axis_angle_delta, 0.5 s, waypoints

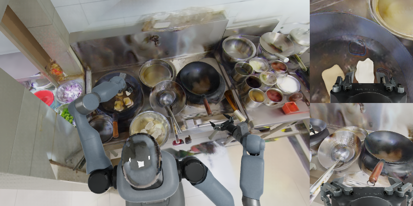R 309 -465 294, 77 28 -58, 36 -93 4, 103. L 691 124 126, 36 -11 -93, -34 -94 -2, 53. Camera -86 -47 1329, 47 -3 -88, -10 -99 -2

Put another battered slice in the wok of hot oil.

left position: -0.9 -0.4 2.6; rotation: -0.26 -0.35 -0.90 0.7; gripper: 5.7
